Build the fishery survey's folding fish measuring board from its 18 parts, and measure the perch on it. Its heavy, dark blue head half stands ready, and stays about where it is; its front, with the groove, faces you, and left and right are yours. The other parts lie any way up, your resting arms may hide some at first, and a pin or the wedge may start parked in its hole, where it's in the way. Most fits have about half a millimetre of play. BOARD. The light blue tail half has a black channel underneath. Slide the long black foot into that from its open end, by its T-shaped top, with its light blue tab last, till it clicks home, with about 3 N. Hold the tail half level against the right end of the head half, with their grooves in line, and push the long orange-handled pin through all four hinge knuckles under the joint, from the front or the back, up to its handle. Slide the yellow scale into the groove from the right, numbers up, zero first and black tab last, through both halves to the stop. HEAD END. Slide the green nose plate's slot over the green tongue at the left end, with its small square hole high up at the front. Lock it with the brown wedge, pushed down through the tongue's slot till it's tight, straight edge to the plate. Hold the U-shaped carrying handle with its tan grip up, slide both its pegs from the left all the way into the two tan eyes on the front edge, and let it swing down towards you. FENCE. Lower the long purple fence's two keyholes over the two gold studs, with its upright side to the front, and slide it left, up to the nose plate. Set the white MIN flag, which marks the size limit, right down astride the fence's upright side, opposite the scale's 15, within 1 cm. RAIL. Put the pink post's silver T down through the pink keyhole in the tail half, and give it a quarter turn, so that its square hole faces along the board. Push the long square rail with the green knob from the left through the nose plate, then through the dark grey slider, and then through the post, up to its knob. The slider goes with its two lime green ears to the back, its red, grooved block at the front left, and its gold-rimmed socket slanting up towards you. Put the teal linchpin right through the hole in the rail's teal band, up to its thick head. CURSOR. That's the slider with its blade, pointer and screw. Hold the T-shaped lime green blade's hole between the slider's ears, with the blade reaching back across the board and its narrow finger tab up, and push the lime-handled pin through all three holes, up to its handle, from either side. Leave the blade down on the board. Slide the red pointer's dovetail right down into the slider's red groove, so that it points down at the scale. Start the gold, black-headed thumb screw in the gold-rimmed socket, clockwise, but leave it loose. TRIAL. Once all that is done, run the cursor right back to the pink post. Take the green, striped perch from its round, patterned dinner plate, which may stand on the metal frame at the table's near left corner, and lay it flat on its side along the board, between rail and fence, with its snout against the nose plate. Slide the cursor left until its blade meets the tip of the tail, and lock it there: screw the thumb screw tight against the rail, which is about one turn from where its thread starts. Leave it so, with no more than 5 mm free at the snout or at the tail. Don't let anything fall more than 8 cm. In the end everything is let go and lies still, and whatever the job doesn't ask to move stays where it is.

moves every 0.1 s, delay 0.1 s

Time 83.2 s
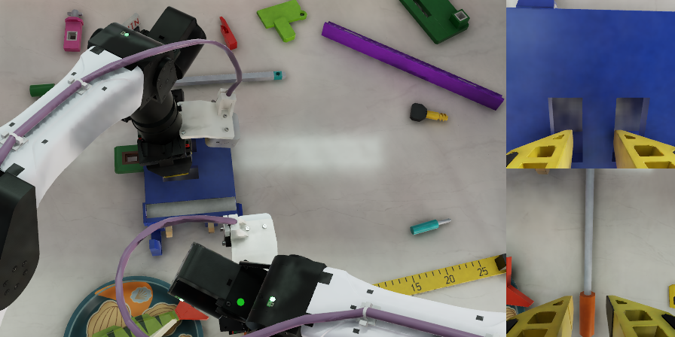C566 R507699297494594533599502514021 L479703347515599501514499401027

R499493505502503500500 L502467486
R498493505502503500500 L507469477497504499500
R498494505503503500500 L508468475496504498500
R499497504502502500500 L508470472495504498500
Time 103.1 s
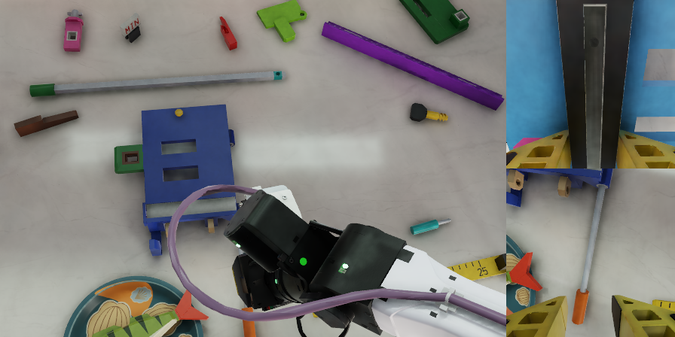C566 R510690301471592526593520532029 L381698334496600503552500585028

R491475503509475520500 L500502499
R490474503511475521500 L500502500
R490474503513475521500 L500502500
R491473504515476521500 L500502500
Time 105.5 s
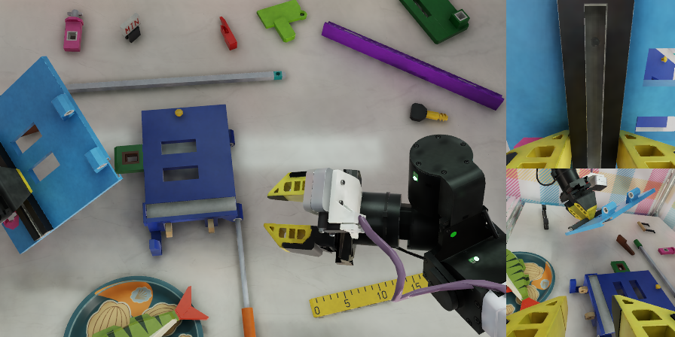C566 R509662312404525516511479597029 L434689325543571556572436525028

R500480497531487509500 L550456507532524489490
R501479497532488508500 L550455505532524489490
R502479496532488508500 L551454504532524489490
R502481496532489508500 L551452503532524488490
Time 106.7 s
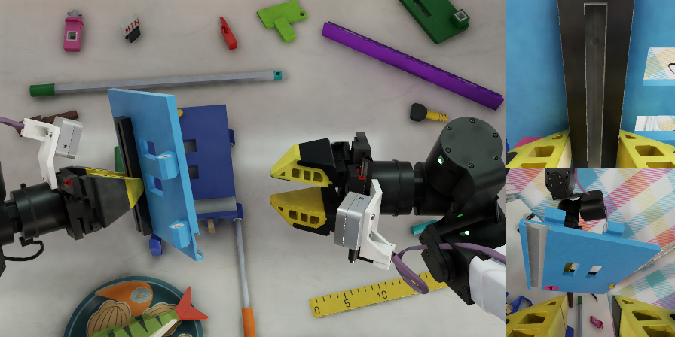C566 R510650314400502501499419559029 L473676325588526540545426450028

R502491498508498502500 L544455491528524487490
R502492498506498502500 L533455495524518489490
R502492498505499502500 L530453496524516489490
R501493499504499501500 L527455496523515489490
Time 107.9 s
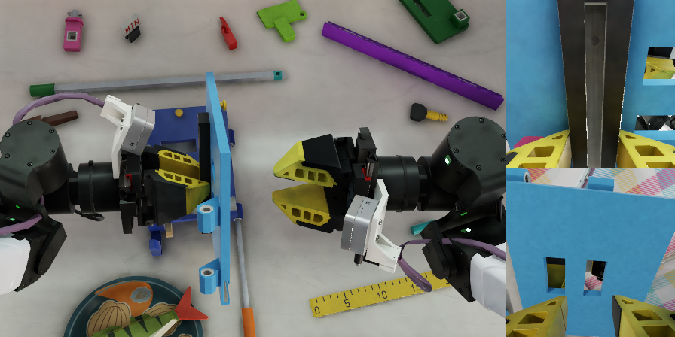C566 R510648313400500498499414551029 L494668322599505510511441420028

L513475496512507494490
L509476497511505495490
L507478497510504495490
L507478498509503495490
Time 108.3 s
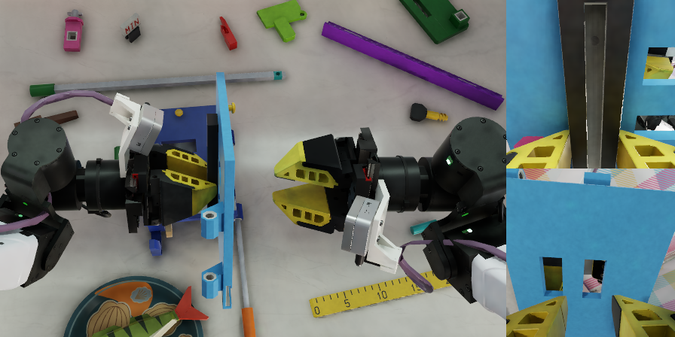C566 R510647313400500498499414551029 L495667321600503506507443418028

L507478498509503495490
L506479498508503496490
L505482499507503496490
L503487499505502497490
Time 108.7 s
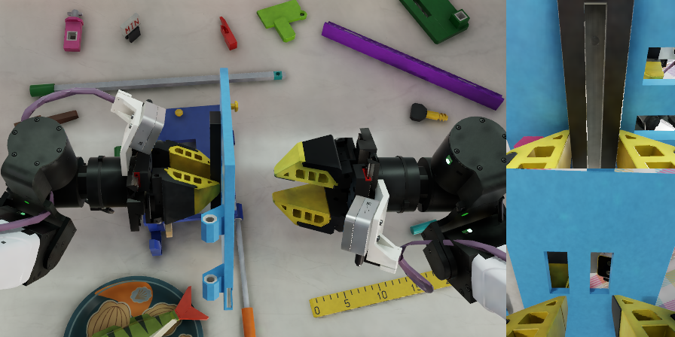C566 R510647313400500498499414552029 L497664321600501505504447415028

L501493499503501499490
hold
hold
hold
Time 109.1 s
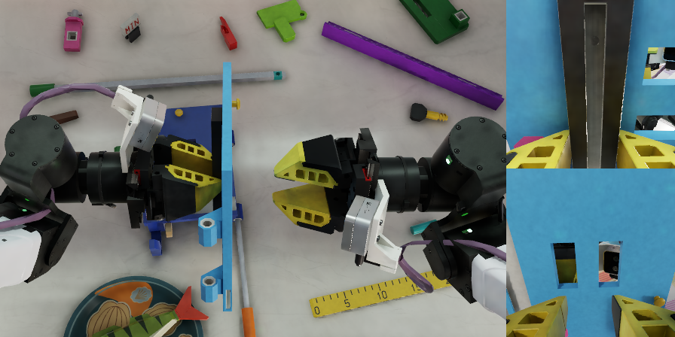C566 R510647313400500498499414552029 L497661321600499503502450413028

hold
R491501498
R482501496500499500500
R477501497
R474501499
R481502504
R482504507499503499500
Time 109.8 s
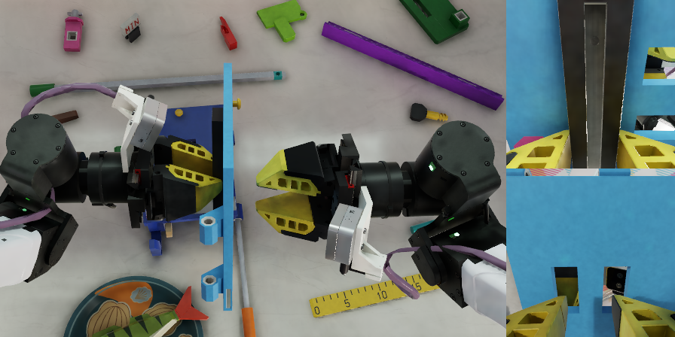C566 R505647310400499495498414551029 L497662321600500503502449414028

R483504507499503499500 L500498500
R482504506 L500498500
R485505506 L500497500
R486506507 L500497500
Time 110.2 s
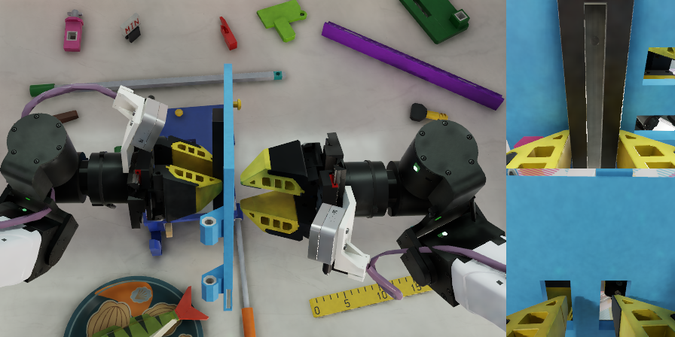C566 R501646310400500496498414550029 L497662321600500503502449414028

R486506506 L500498500
R485505506 L500498500
R485505505
R487505505
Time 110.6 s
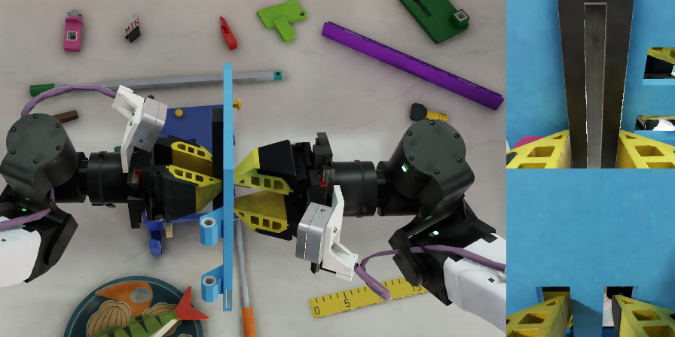C566 R499646311400500496498414551029 L497662321600500503502450414028

R490505505
R492505505
R493505505
R493505504
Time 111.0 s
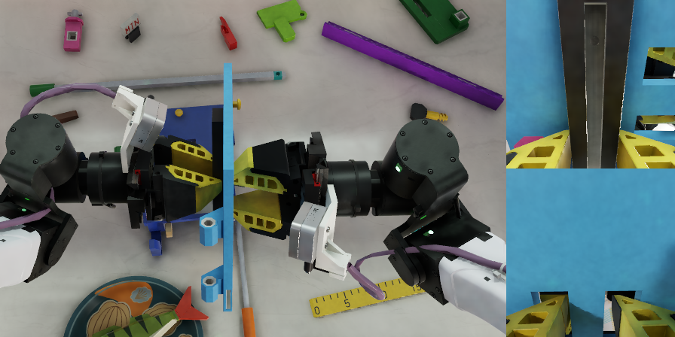C566 R498646311400500497498414551029 L497661321600500503502450414028

R493505504
R494504503
R497502502
R498500501
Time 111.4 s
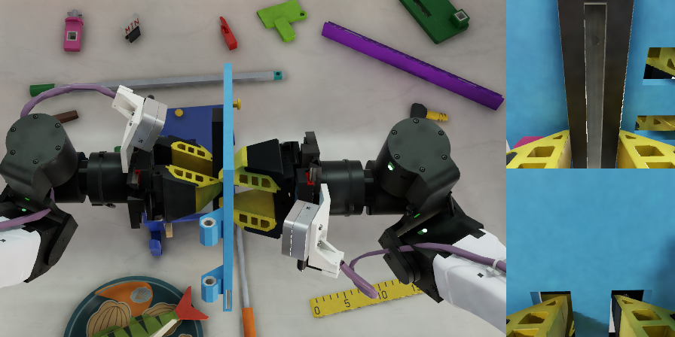C566 R496648312400501497498415552029 L497661321600500503502450414028

hold
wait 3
R499500501500501500471
R499500500500500500471
R500500500500500500480
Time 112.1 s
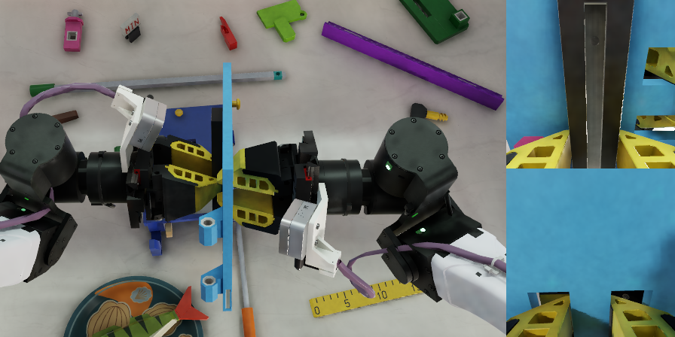C566 R496648312400501498498414552021 L497661321600500503502450414028

R500500500500500500480
R501500500500500500480
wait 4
L500500500500500500514
L500500500500500499513
L500500500500500500512
R501498498
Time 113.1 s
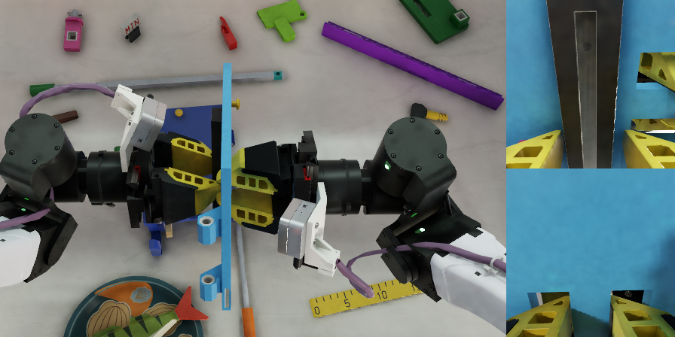C566 R496648312400501498498415552021 L497661321600499503502451413040

R501498498 L500503500
R501498498 L500503500
R501498498 L490500501
R501498498 L482498502
R501498498 L481498503
R501498499 L478499501
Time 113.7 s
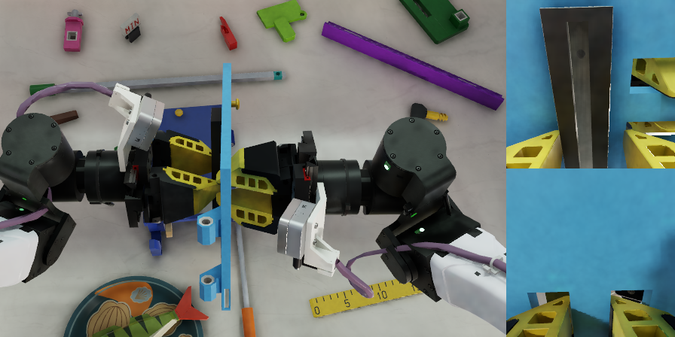C566 R495648312400501498498415552021 L496659321600498503502452412040

L478502500497500501500
L479504498496501501500
L480507498495501501500
L482510498494501502500
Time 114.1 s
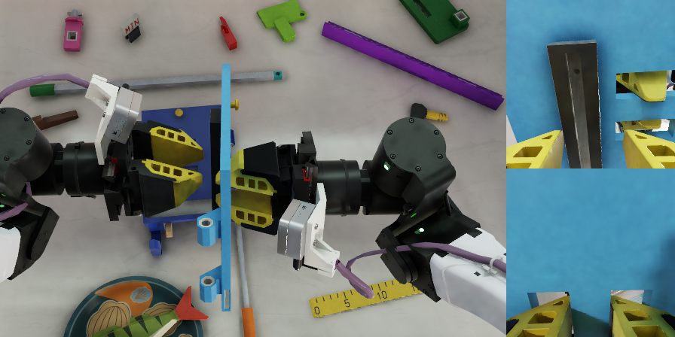C566 R495648312400501498498415552021 L491656322600497504502455411040

L483511497494500502500
L483511497494500502500
L483513497493500502500
L485515498493500502500
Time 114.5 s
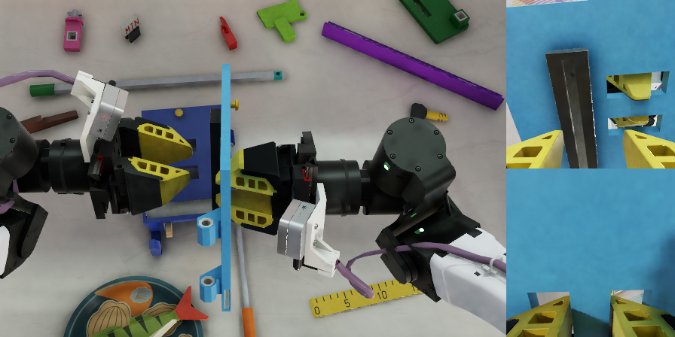C566 R495648312400501498498415552021 L488654321600497503501456410040

L488517498492500502500
L490516498493500502500
L491515498493499502500
L491515499493499502500
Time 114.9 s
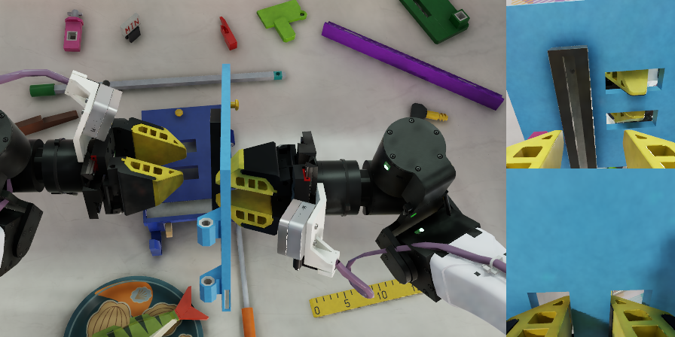C566 R495648312400501498498415552021 L487654321600497502501455410040

L492515499493499502500
L494513500494499502500
L497509500495500501500
L499507500496500501500
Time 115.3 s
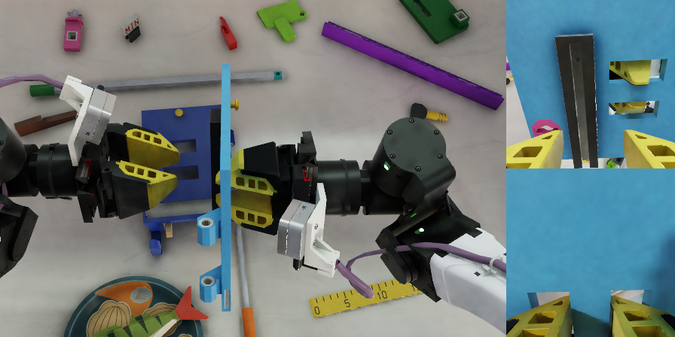C566 R495648312400501498498415552021 L485656321600498503502453412040

L499505500497500501500
L500504501
L500503501
hold
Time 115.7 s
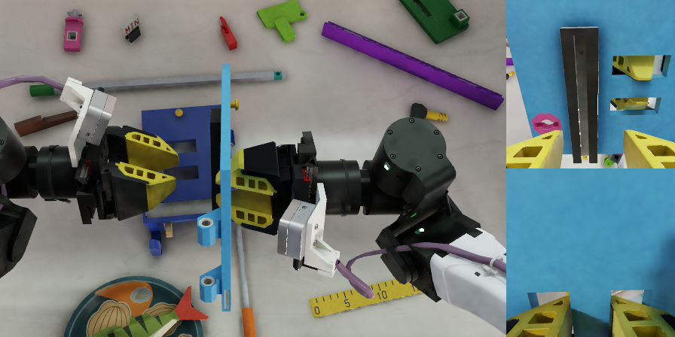C566 R495648312400501498498415552021 L485657321600499503502450413040

hold
hold
hold
L491502498504494501500
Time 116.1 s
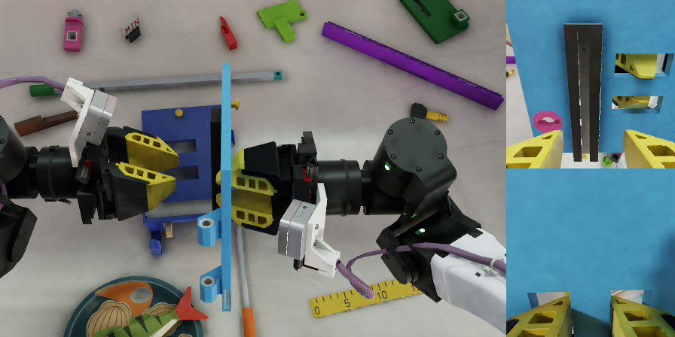C566 R495648312400501498498415552021 L485658321600499503502449414040

L482503495507488503500
L474503493510482505500
L472499495513479507500
L472502498512478510500
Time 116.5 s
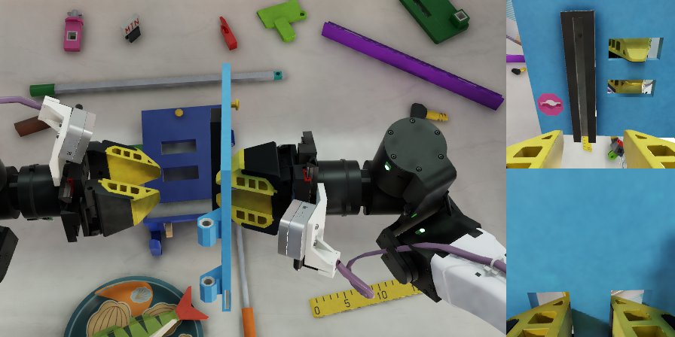C566 R495648312400501498498415552021 L479658317599501513512454412040

L471509499510477512500
L470513500507477515500
L469517499506478517500
L469518499505479519500
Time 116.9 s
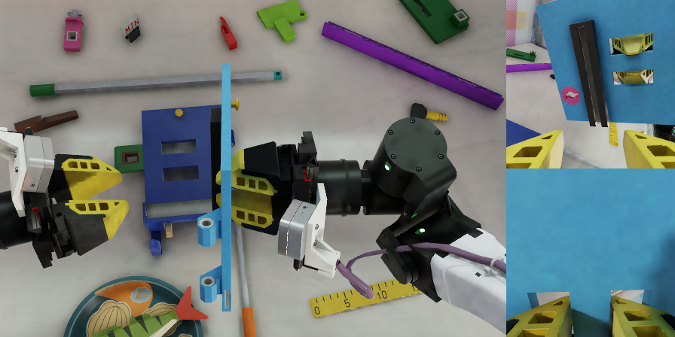C566 R495648312400501498498415552021 L470657314594508534534469411040

L468520497503480520500
L468520496502482522500
L467518495502483523500
L467513495502485524500
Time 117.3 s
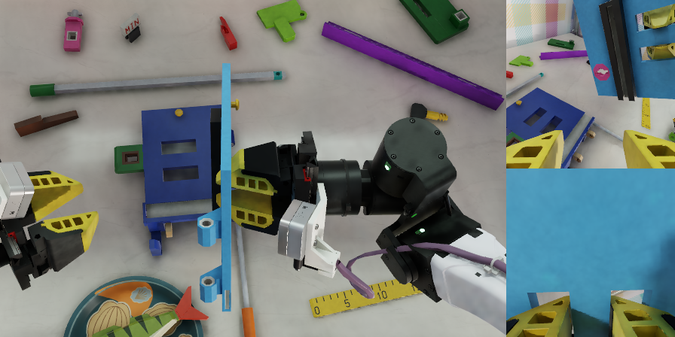C566 R495648312400501498498415552021 L460661312583522552556481419040

L467507495503486525500
L467505494502489527500
L466505492501490528500
L465506491499493528500
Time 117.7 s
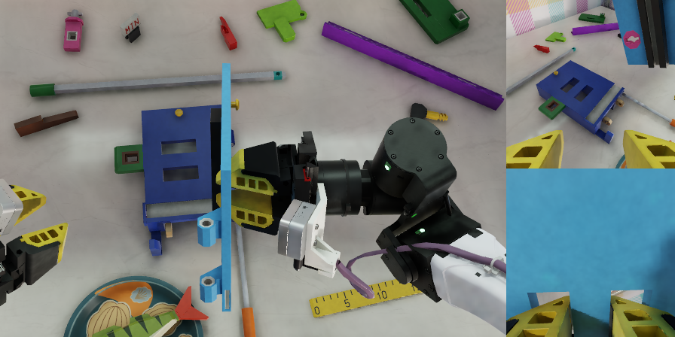C566 R495648312400501498498415552021 L450664310568539562569497427040

L466507490498494528500
L466507489496497528500
L467506488495499529500
L467505488494501529500
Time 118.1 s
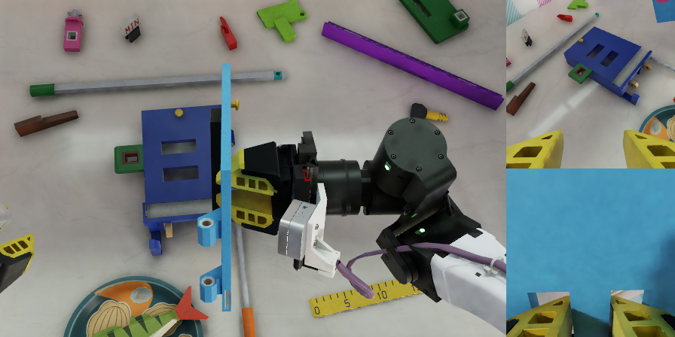C566 R495648312400501498498415552021 L440665307551556565572513432040

L467507488492502528500
L467508487490504527500
L466507487489505527500
L467505487488507526500
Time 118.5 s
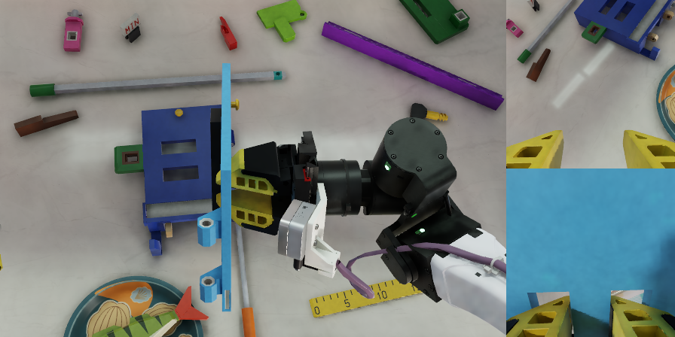C566 R495648312400501498498415552021 L430667304535572560567525430040

L467505487487509525500
L467505486486510523500
L467505486485511522500
L468504485484513520500
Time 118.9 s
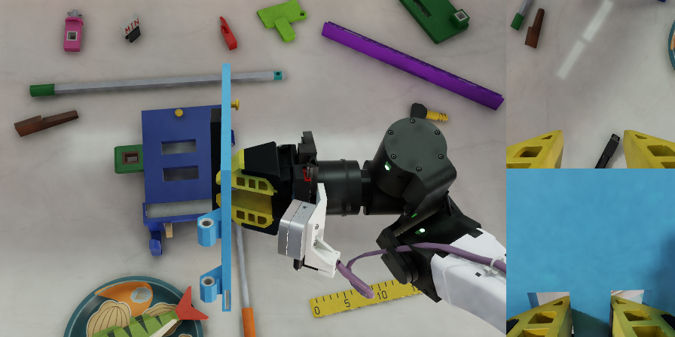C566 R495648312400501498498415552021 L420669301521586547556529422040

L468503485483514519500
L469502485482515517500
L470503484481516516500
L479501486486513512500
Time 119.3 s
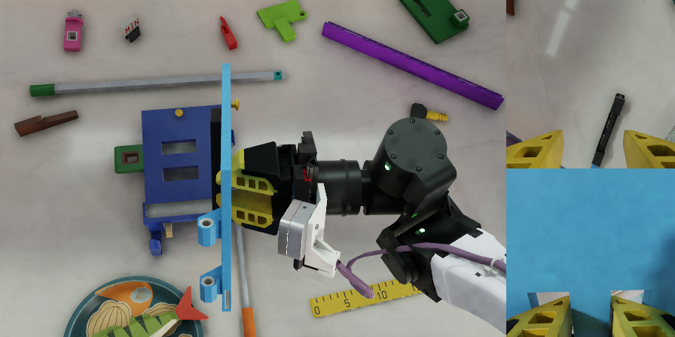C566 R495648312400501498498415552021 L411672298511595530542523412040

L481500486487512510500
L483499487487511508500
L482499488487510507500
L486499490489509505500
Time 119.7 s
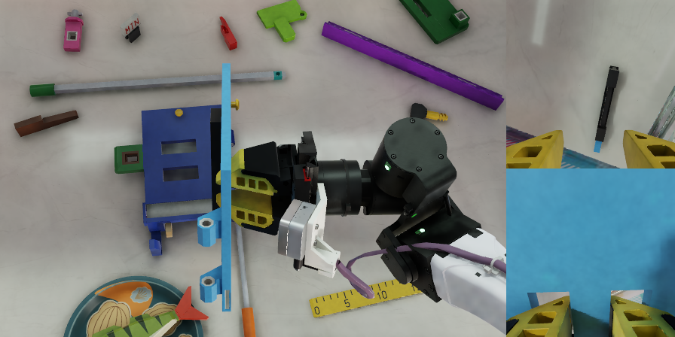C566 R495648312400501498498415552021 L405673296506598518530516406040

L488498489490508504500
L490497490490507503500
L490498491490507503500
L490498490489507503500
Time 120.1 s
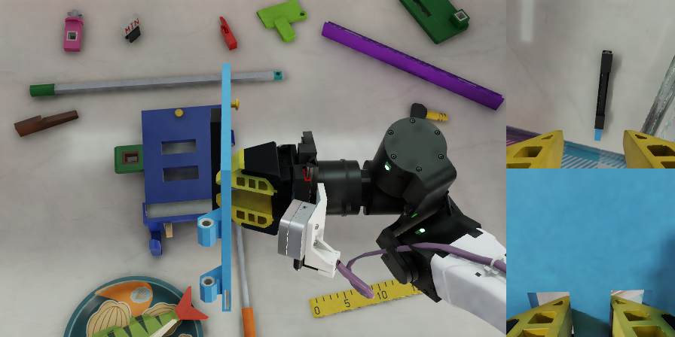C566 R495648312400501498498415552021 L402673295503599511523510403040

L490498490489506503500
L491497490491505503500
L494497491493504502500
L497497492494502501500
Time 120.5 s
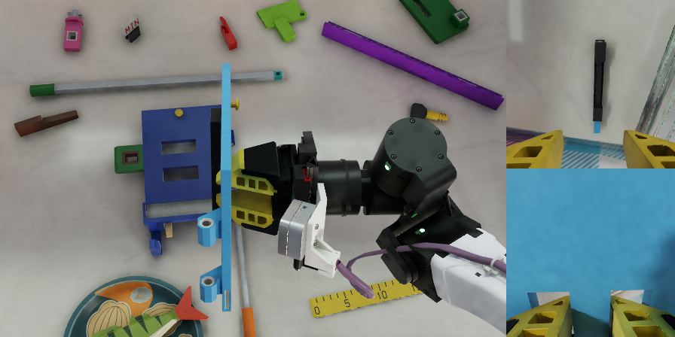C566 R495648312400501498498415552021 L399674294502600505517504402040

L499497493495501500500
L499497494495501500500
L499497494495501500500
L499497495496501500500
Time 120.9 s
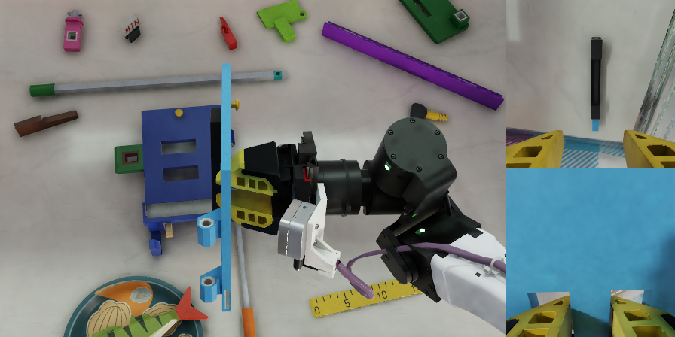C566 R495648312400501498498415552021 L399673293501600503516503401040

L500499496
L500499497
hold
hold
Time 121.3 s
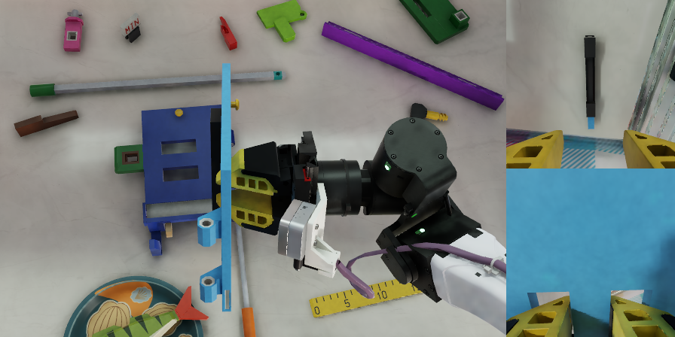C566 R495648312400501498498415552021 L399673292501600500515500401040

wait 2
L499510501500499501500
L499520501
L498535502
L497543504
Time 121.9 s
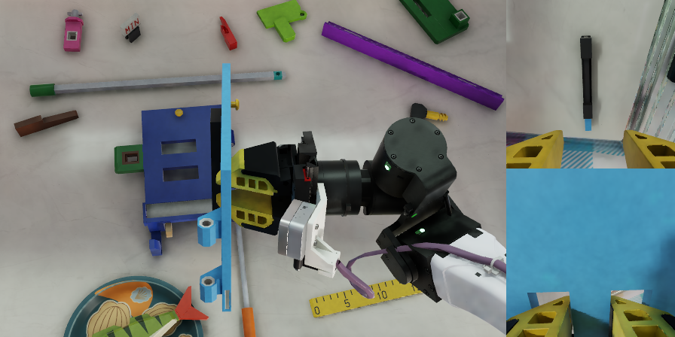C566 R495648312400501498498415552021 L399676291502600497515497401040

L496538508504499503500
L494533511506499504500
L494528512506499504500
L495526511505498504500
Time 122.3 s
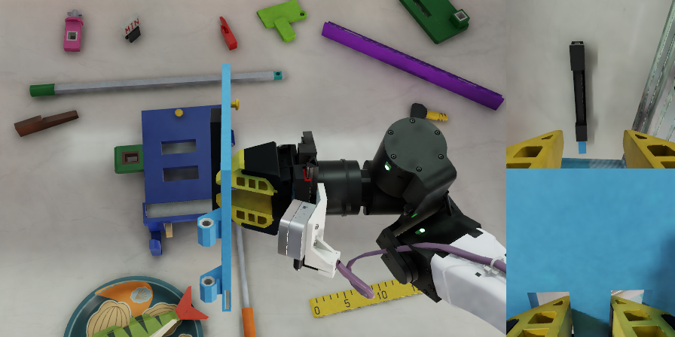C566 R495648312400501498498415552021 L399687290503600495515495401040

L496522510505498503500
L496519508504498503500
L497517507504498502500
L498517506503499502500
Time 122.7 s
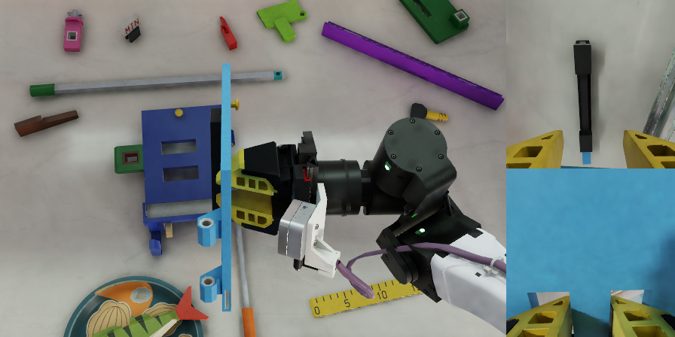C566 R495648312400501498498415552021 L398692290501600497515497401040

L499517506503499501500
L499517505
L499516505
L499514505
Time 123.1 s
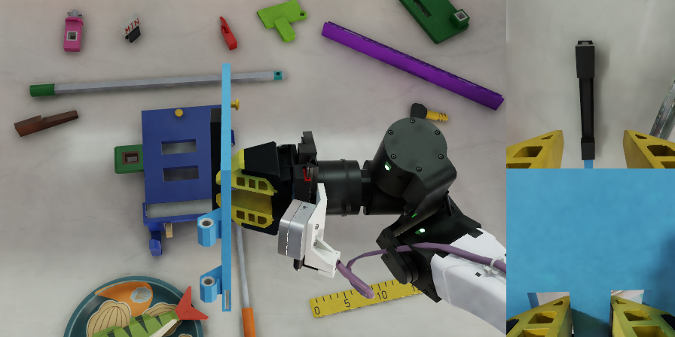C566 R495648312400501498498415552021 L398695291501600498515498401040

L499511505
L500509504
L500508503
L501508503
